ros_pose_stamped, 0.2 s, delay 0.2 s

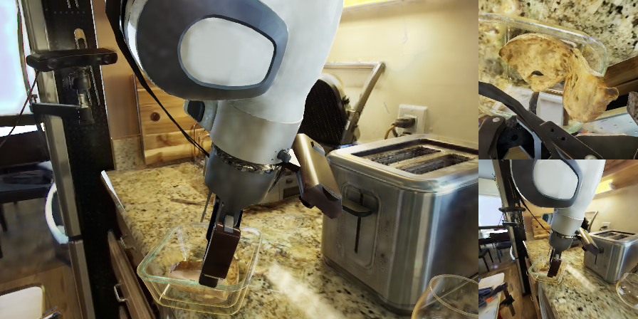R 362 -8 97, -16 31 -94, -53 -83 -18, 88. Camera 217 -352 345, 46 84 -30, 87 -49 -2
pose: {position: {x: 0.3615, y: -0.0083, z: 0.0969}, orientation: {x: -0.948, y: 0.262, z: 0.123, w: 0.131}}
gripper: {position: 0.0878}

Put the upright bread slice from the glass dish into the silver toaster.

pose: {position: {x: 0.3611, y: -0.0050, z: 0.1000}, orientation: {x: -0.946, y: 0.263, z: 0.122, w: 0.145}}
